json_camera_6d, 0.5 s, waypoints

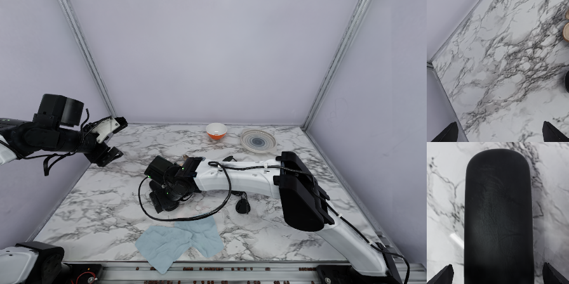R -163 201 591, -41 47 78, 75 -31 58, 83. L -342 15 551, 12 12 99, 71 69 -17, 81. Camera 571, 1 -77 -64
{"right": {"position": [-0.163, 0.201, 0.591], "rotation": [-0.515, -0.826, 0.228, 0.751, -0.307, 0.584], "gripper": 0.083}, "left": {"position": [-0.342, 0.015, 0.551], "rotation": [0.697, -0.717, 0.001, 0.707, 0.686, -0.171], "gripper": 0.081}}

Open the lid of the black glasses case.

{"right": {"position": [-0.162, 0.199, 0.590], "rotation": [-0.508, -0.831, 0.225, 0.757, -0.307, 0.577], "gripper": 0.064}, "left": {"position": [-0.342, 0.015, 0.551], "rotation": [0.697, -0.717, 0.001, 0.707, 0.686, -0.171], "gripper": 0.082}}
